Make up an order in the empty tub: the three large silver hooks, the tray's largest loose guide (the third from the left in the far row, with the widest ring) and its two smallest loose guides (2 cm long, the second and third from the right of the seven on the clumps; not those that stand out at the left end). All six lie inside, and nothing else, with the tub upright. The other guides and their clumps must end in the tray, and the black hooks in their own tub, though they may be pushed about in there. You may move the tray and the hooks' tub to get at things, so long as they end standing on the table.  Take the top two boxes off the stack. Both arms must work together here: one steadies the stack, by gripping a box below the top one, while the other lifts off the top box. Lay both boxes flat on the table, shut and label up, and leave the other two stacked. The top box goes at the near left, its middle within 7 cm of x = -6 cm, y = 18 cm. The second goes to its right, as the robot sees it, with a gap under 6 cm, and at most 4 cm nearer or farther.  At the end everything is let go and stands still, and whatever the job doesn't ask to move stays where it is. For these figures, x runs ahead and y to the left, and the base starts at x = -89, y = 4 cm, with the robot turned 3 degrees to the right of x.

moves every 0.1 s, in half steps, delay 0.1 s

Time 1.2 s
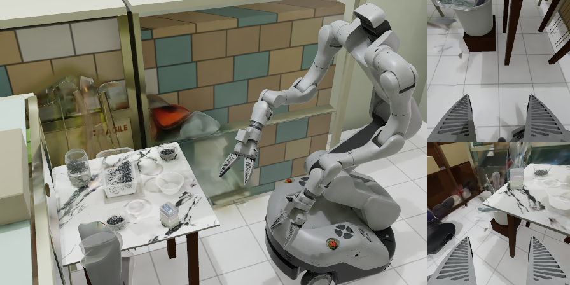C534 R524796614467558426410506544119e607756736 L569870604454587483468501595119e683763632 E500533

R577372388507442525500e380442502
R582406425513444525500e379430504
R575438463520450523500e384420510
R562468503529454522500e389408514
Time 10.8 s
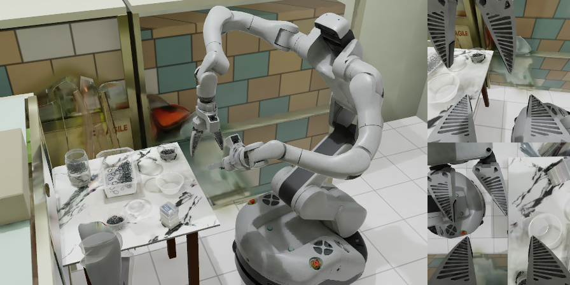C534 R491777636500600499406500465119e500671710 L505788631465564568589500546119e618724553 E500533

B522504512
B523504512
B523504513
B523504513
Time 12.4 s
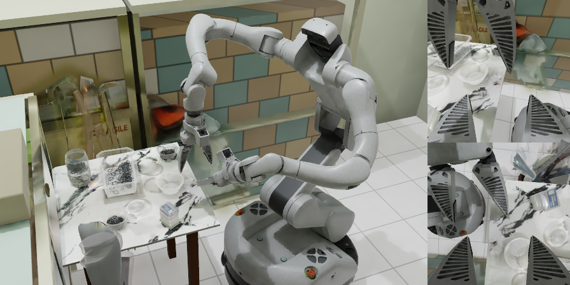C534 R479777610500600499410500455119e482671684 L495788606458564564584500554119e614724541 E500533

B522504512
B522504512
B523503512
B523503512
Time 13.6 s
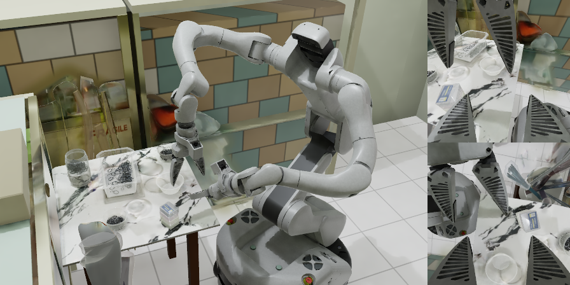C534 R473777590500600499414500449119e470671664 L489788587454564561580500561119e613724531 E500533

B522503512
B523503512
B523504512
B523504513
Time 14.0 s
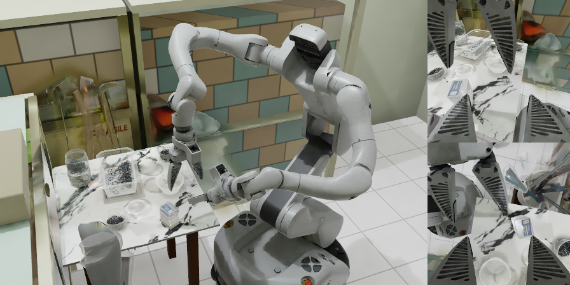C534 R471777584500600499415500447119e466671658 L487788581452564560578500562119e612724528 E500533

B523504512
B523504513
B523503513
B523503513
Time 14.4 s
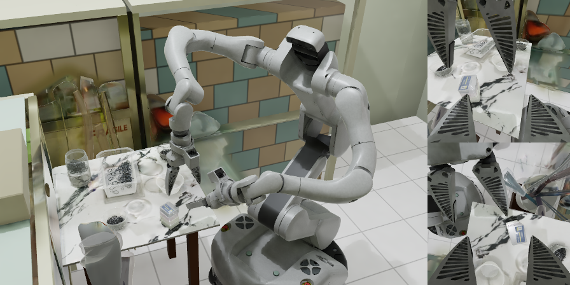C534 R470777578500600499417500445119e463671651 L486788576451564559577500564119e612724525 E500533

B523503512
B522503512
B522504512
B522504512
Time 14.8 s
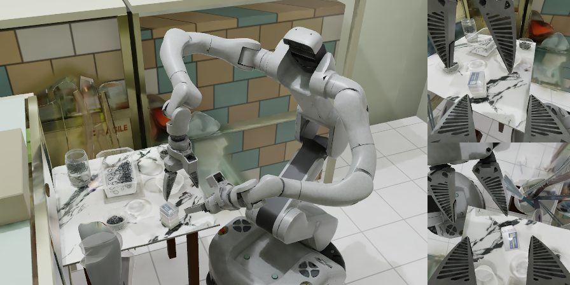C534 R468777570500600499418500443119e459671644 L484788569449564558575500566119e612724521 E500533

B522504512
B523503512
B523503513
B523503513
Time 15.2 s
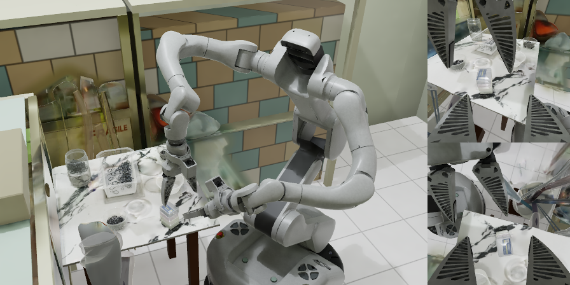C534 R467777564500600499419500441119e457671638 L483788563448564557573500568119e612724519 E500533

B523503513
B523503512
B523503512
B518503509
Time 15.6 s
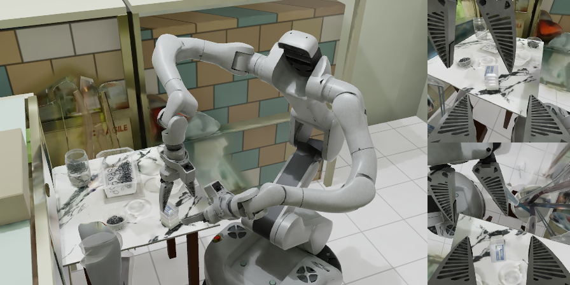C534 R466777557500600499421500439119e454671631 L482788557447564555572500570119e612724516 E500533

B513502505
B508501502
hold
hold
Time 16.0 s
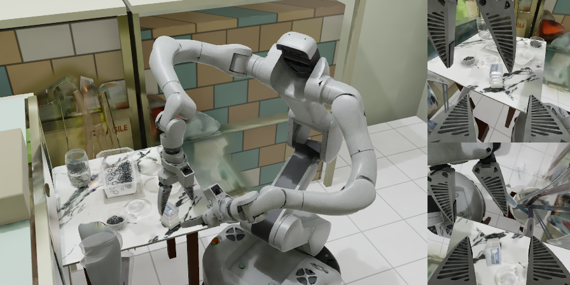C534 R465777554500600499421500438119e452671629 L481788554446564555571500570119e611724514 E500533

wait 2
R473512527500496503500e492500528
R435536591501488504500e481500596
R440552641503480500500e481506649
R484540615499482493500e491510630
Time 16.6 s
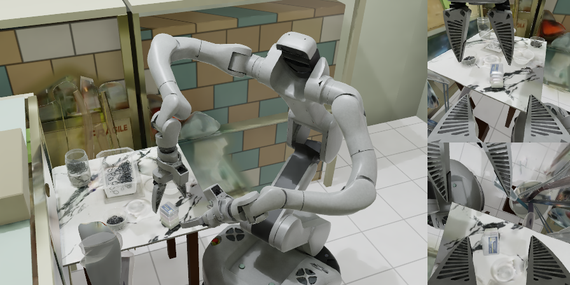C534 R455786573498600501428500431119e450672641 L481788553446564555571500571119e612724514 E500533

R507514549496492493500e499506568
R505498506
hold
hold
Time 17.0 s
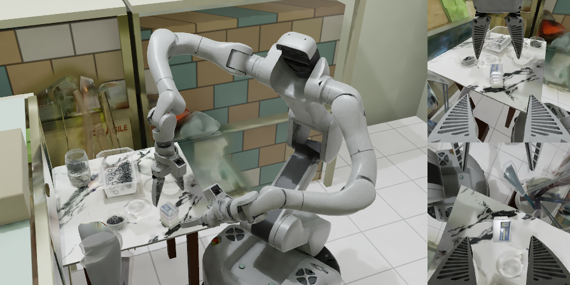C534 R456787577500600500429500429119e449674651 L481788554446564555571500570119e611724514 E500533

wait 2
R497530497e499510493
R497588497e496532477
R503608503e495542473
R509566508e499526483
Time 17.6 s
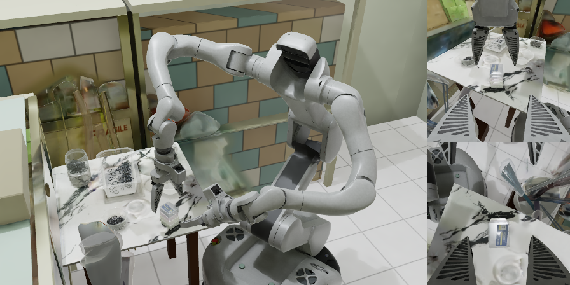C534 R455800576500600499429499429119e449676649 L481788554446564555571500570119e611724514 E500533

R508522506
R503504503
R501504502
hold
hold
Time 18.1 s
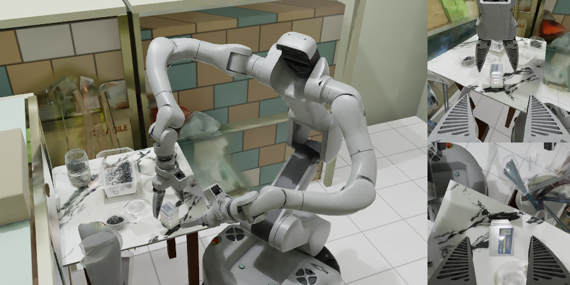C534 R456801577500600500429500429119e449678648 L481788554446564555571500570119e610725514 E500533

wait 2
L482514510e485506504
L444554536503496500500e449522514
L406596571e409534529
L395616596e387536540
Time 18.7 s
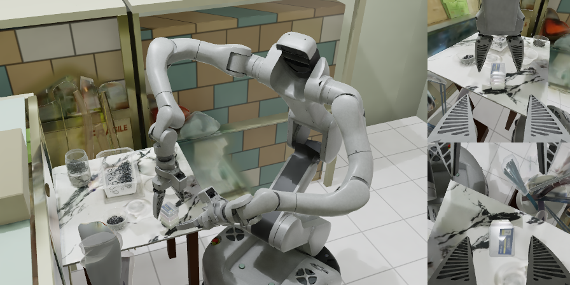C534 R456801577500600500429500429119e449678648 L469803563446564555570498572119e600728517 E500533

L405604595497500503500e392526546
L436566567e426514533
L469522528e466504515
L488500505
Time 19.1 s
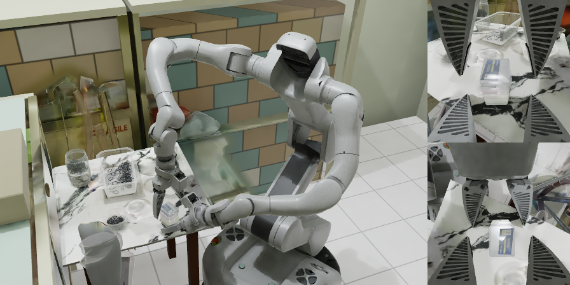C534 R456801577500600500429500429119e449678648 L459815574445564554570500572119e588732522 E500533

L496498501
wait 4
R500500500500498500493 L500500500500500500493
R500500500500498500493 L500500500500500500493
R500498500498498501486 L500500500500500500486
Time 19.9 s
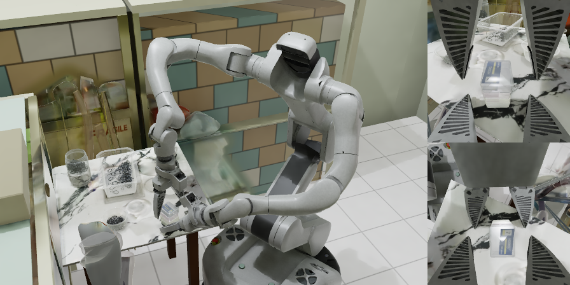C534 R456802577501600500430500429112e449678648 L459814574445564554570500572112e587732523 E500533

R500498500498500501486 L500500500500500500486
R497498500500500500486 L500500500500500500486
R497498500501500502486 L500500500500500500486
R499498498500500500486 L500500500500500500486
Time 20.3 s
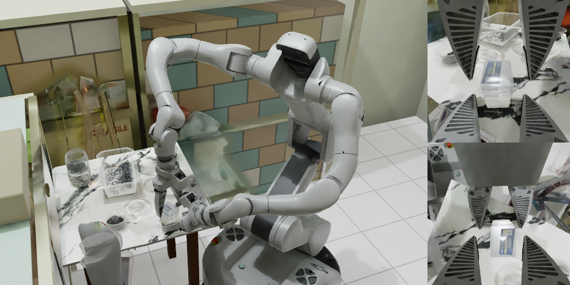C534 R456802577500600500430500429086e449678648 L459814574445564554570500572087e587732523 E500533

R500498500500500500486 L500500500500500500486
R502500499500500500486 L500500500500500500486
R502500499500500500486 L500500500500500500486
R500500500500500500486 L500500500500500500486
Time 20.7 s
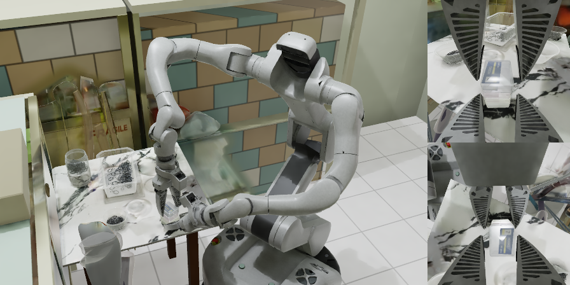C534 R456802577500600500430500429059e449678648 L459814574445564554570500572061e587732523 E500533

R500500500500500500486 L500500500500500500486
R500500500500500500486 L500500500500500500486
R500500500500500500486 L500500500500500500486
R500500500500500500486 L500500500500500500486
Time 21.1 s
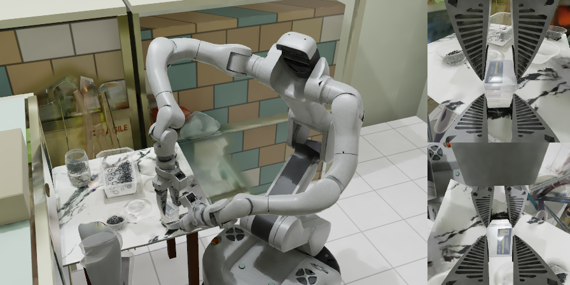C534 R456802577500600500430500429051e449678648 L459814574445564554570500572052e587732523 E500533

R500500500500500500493 L500500500500500500493
R500500500500500500493 L500500500500500500493
R500500500500500500493 L500500500500500500493
hold
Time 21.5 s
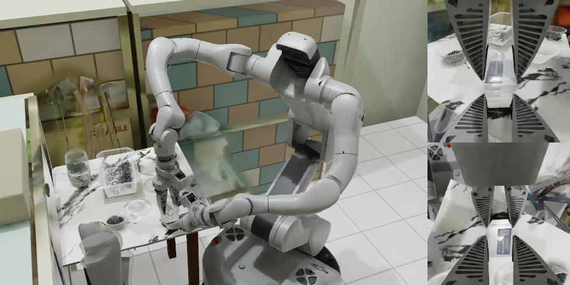C534 R456802577500600500430500429051e449678648 L459814574445564554570500572052e587732523 E500533

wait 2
R500492500
R500484500
R512464508500512500490
R523450515500526500490
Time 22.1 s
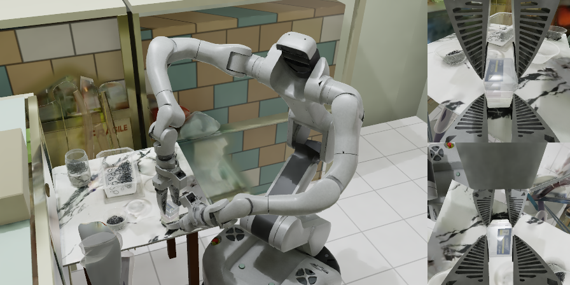C534 R457798578501600500428501431051e449677648 L459814574445564554570500572052e587732523 E500533

R545440525498530501490
R562438542500530503490
R538464533501518502490
R507494518e501488504
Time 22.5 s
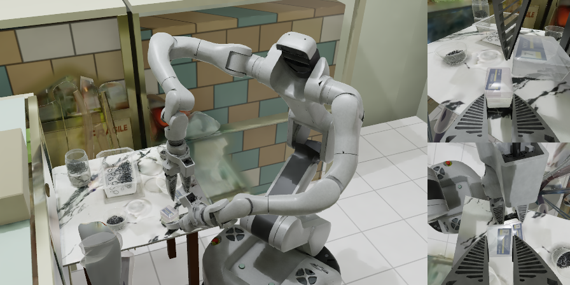C534 R467788584500600500416500446051e449676651 L459814574445564554570500572052e587732523 E500533

Re502486499
R496496493
R497500497
hold
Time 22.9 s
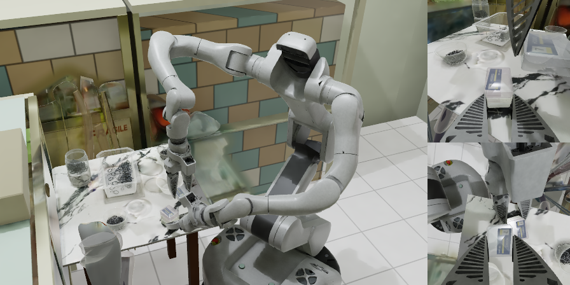C534 R467787584500600500416500446051e449676651 L459814574445564554570500572052e587732523 E500533

hold
R502506499e500502500
R510520499499502498490e500508500
R524538504499504496490e499516498
R533556509499506496490e497526497
R540568514499510496490e499532496
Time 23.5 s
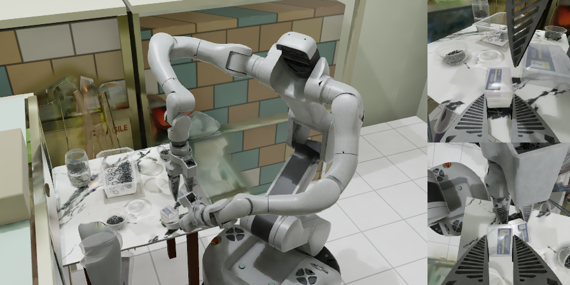C534 R471795583501600497414500449051e449679651 L459814574445564554570500572052e587732523 E500533

R544572521500514497490e499536496
R542572525500516497490e500538497
R538568530502516499490e502538499
R539562535504516499490e502538499
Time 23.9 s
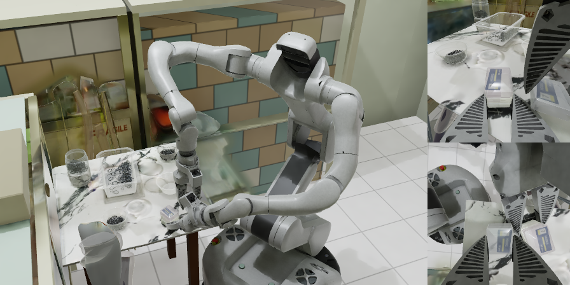C534 R476808587500600497409499459050e449686650 L459814574445564553570500572052e587731523 E500533

R542554538506514498490e502534496
R523542533506512501490e502526499
R515526524503508500490e501516502
R500500500500500500490 B500500500
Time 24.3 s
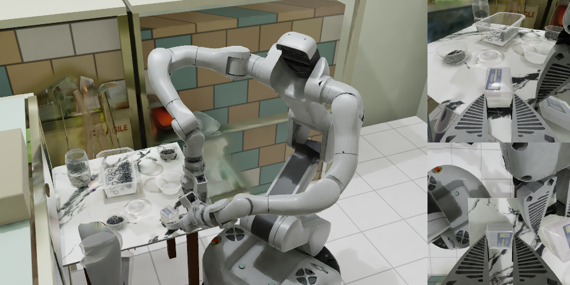C534 R480813589499600497406498465050e449689650 L459814574445564553570500572052e587731523 E500533

R500500500500500500490
R500504503
hold
hold
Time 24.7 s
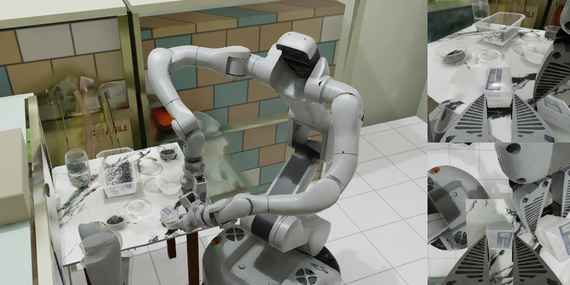C534 R479813589499600497406498465050e449689650 L459814574445564553570500572052e587731523 E500533

hold
hold
hold
hold
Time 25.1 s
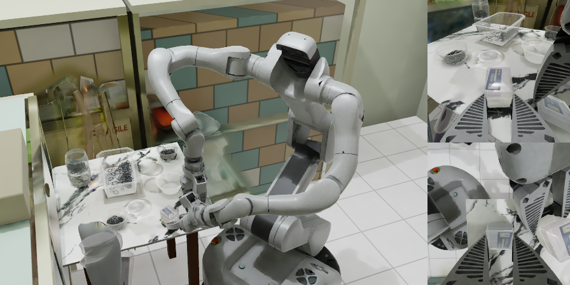C534 R479813589499600498406499465050e449689650 L459814574445564553570500572052e587731523 E500533

hold
R501500502500500500509
R501500504
R502498506
R502498506
R501500507
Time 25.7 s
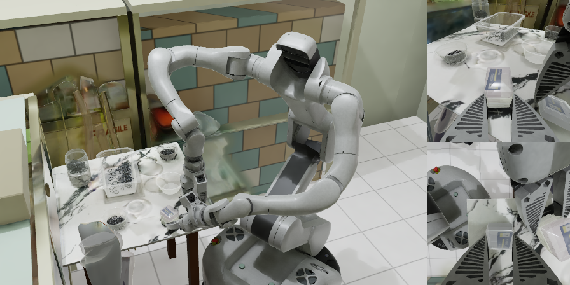C534 R480812589499600497406499465051e449689650 L459814574445564553570500572052e587731523 E500533

R502500509
R501500510e500486500
R502502512e499484498
R503498500
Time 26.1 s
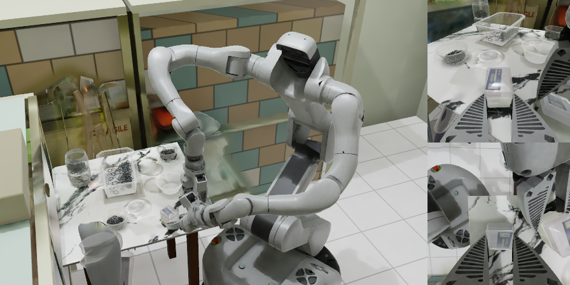C534 R480812591499600498406498465051e449688651 L459814574445564553570500572052e587731523 E500533

R504498505
R505500509
R504502507
R502502509
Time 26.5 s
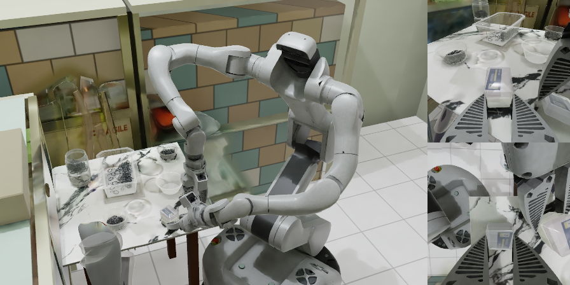C534 R480812591499600497406498465051e449687651 L459814574445564553570500572052e587731523 E500533

R503504510
R503504510
R502504509e499492498
R502504509e499492498
